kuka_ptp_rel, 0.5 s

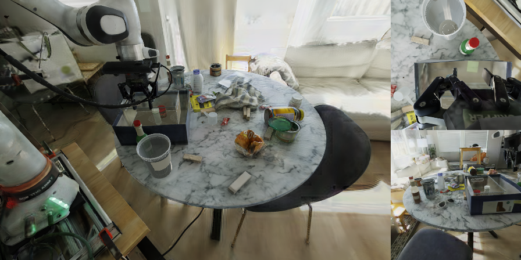R joints 7 -14 -8 -147 -12 124 -32, 384 -33 196, -17 -15 -97, -64 77 -1, 56. Camera 125 -572 576, 52 52 -68, 67 -74 -6

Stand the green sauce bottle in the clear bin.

PTP_REL {A1 -1.70, A2 -9.18, A3 -4.19, A4 -6.76, A5 0.01, A6 2.54, A7 -5.09}
